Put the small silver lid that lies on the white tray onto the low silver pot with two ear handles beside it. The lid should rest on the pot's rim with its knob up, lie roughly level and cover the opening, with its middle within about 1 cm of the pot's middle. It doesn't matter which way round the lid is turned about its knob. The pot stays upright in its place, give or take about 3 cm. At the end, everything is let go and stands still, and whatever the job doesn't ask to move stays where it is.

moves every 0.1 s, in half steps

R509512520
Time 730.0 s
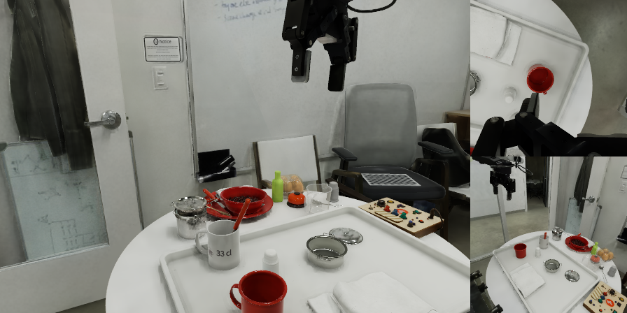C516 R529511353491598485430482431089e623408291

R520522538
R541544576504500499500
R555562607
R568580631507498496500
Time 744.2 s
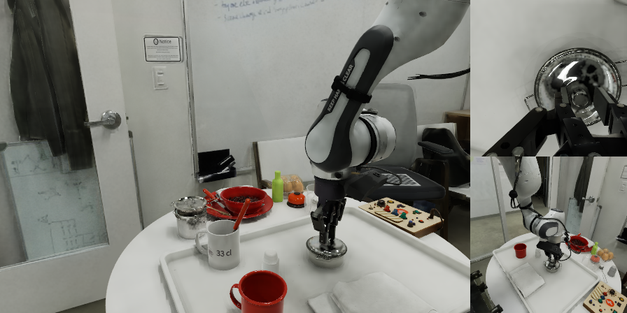C516 R556606418500600500430500429032e591454351

hold
hold
hold
hold
hold
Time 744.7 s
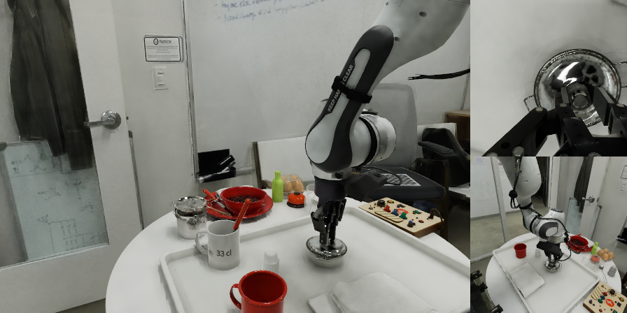C516 R556606418500600500430500429032e591454351

R500472500500500500520
R500446500500500500520
R502414499500500500536
R503390495498500501526
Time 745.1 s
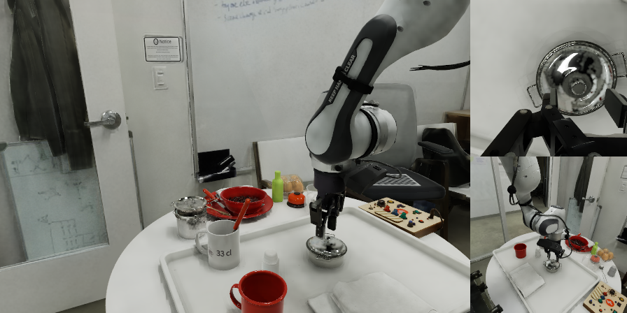C516 R555599420499600502430500429059e592450349

R508394490496500499535
R511406487495500497526
R512438484495500495516
R514468484495500495507
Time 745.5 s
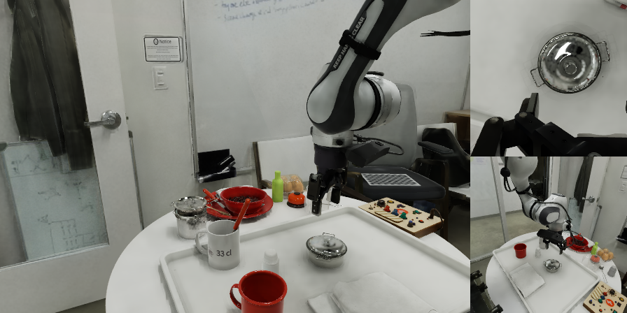C516 R554586420498600502430499429089e595442345

R513490486497500495500
R512500491497500495500
R511502493497500495500
R508500498
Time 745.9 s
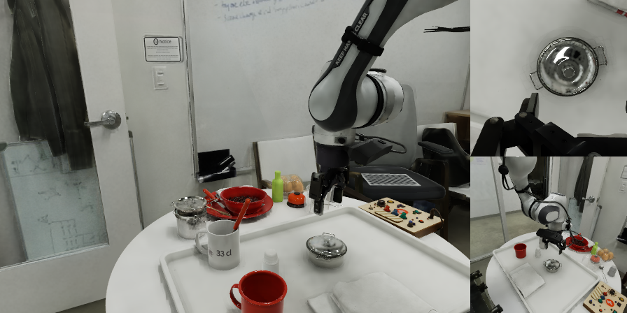C516 R555586418498600501430499429089e596440344

R506498498
R504498501
hold
R497498503
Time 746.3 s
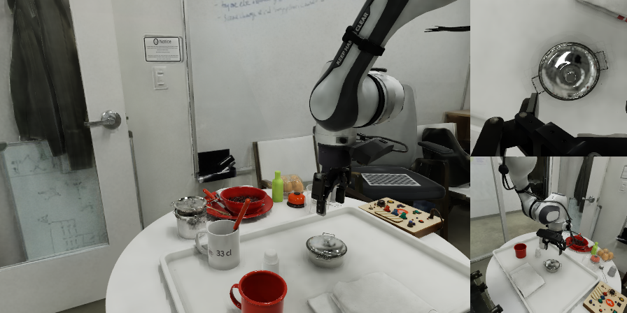C516 R556586418500600500430499429089e595440344

R495498503
R495500503
R497500503
hold
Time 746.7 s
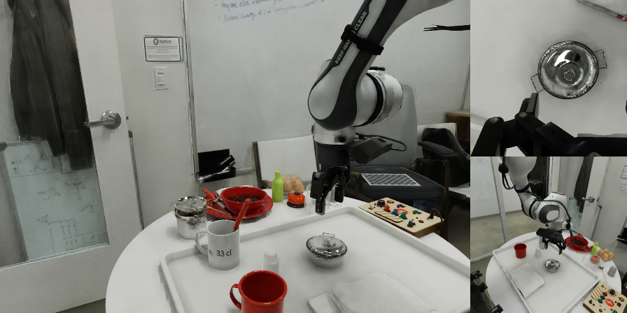C516 R556585418500600500430500429089e595440343

hold
hold
hold
hold
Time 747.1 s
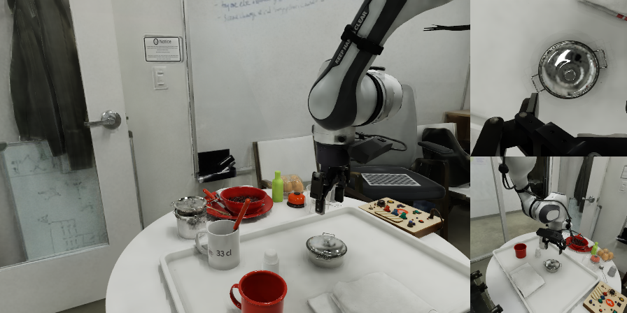C516 R556585418500600500430500429089e595440343

hold
hold
hold
hold
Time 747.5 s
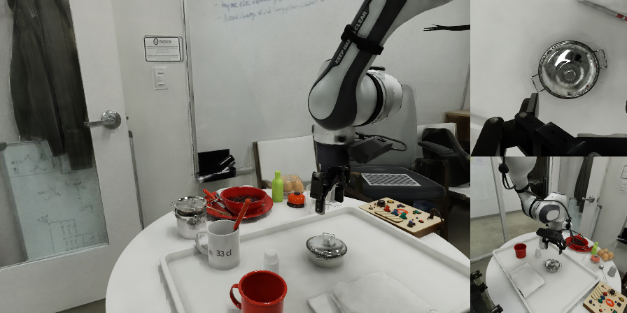C516 R556585418500600500430500429089e595440343

hold
hold
hold
hold
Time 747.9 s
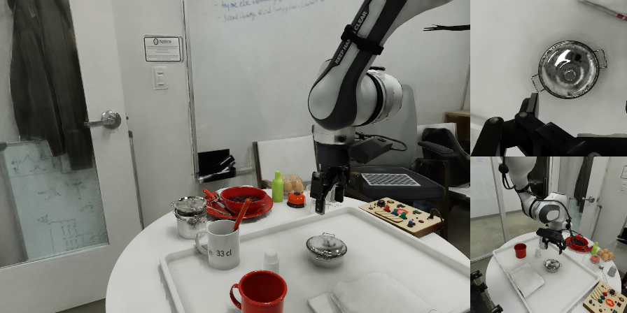C516 R556585418500600500430500429089e595440343

hold
hold
hold
hold
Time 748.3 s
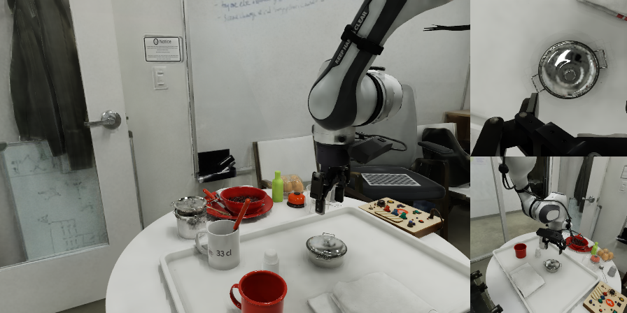C516 R556585418500600500430500429089e595440343

done
